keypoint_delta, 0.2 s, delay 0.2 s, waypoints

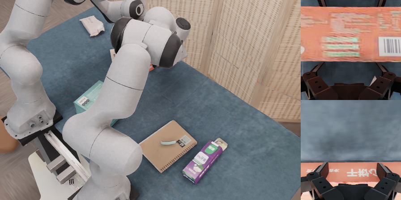R 62 1099 1126, -24 94 25, -77 -3 -63, 85. L -5 1101 1215, 22 93 -28, -78 0 -63, 85. Camera 1131, 0 78 63, 100 -1 0

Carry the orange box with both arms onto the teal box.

R495496512505497504505503503 L507493491499502503497501505
